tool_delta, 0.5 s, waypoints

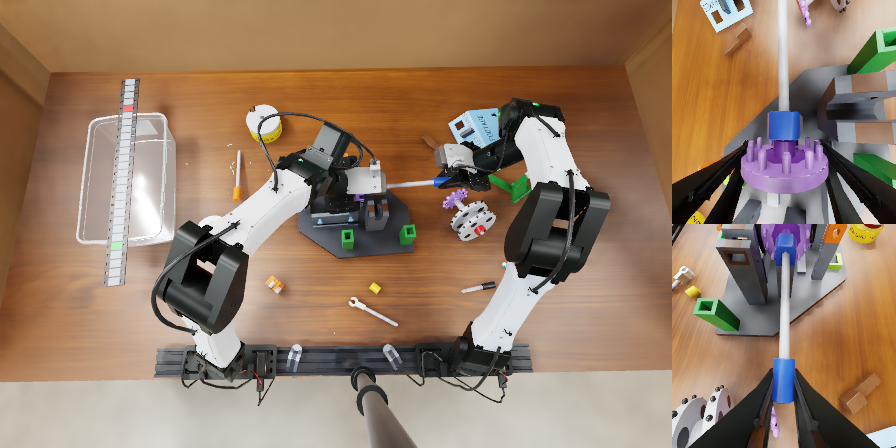R 238 792 354, -62 78 -7, -9 1 100, 20. L 41 793 336, 49 85 22, 7 22 -97, 72. Camera 894, -1 95 30, 100 1 0

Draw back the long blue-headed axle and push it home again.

R493497493499496500495 L499500500500500500459
